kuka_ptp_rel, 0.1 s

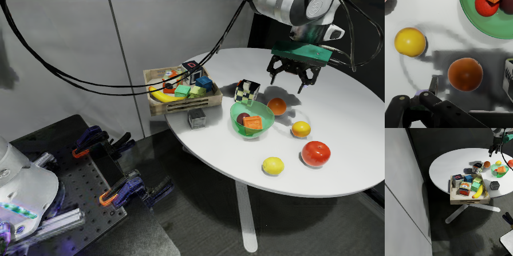R joints -12 59 -3 -59 4 121 -26, 767 -190 144, 4 -1 -100, -20 98 -1, 88. Camera 148 -379 512, 48 51 -71, 74 -68 1

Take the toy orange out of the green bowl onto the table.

PTP_REL {A1 0.01, A2 0.06, A3 0.00, A4 0.10, A5 0.00, A6 -0.05, A7 0.01}
GRIP(88.2)
